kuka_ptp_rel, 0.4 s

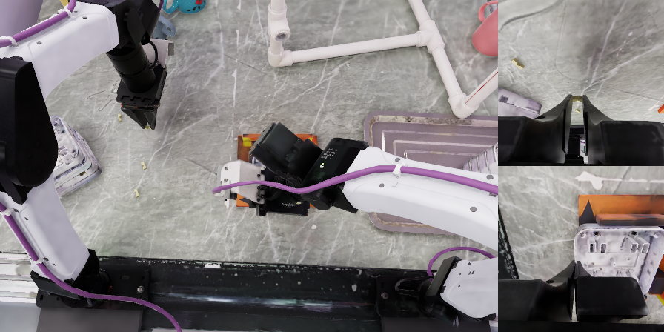R joints 57 93 53 -29 -13 -32, 159 -31 42, 1 41 -91, 100 1 2, 2. L joints -11 116 86 -62 0 -4, 326 235 52, -4 1 -100, -12 -99 0, 16. Camera -2 7 706, 34 3 -94, 3 -100 -2

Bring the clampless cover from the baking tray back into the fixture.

R: PTP_REL {A1 0.03, A2 0.10, A3 0.04, A4 0.01, A5 0.05, A6 0.05}
R: GRIP(0.0)
L: GRIP(9.0)
